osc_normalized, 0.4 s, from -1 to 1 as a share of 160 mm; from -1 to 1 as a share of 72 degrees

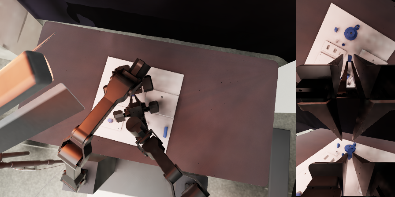R 371 55 89, 86 35 -38, 38 -92 0, 9. L 401 72 125, 20 8 -98, 37 -93 0, 26. Camera 221 -38 965, 17 3 -98, 13 -99 -1

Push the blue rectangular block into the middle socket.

[0.001, 0.001, 0.002, 0.000, 0.000, 0.000, 0.95, -0.001, -0.011, -0.017, 0.003, -0.001, -0.005, 0.37]
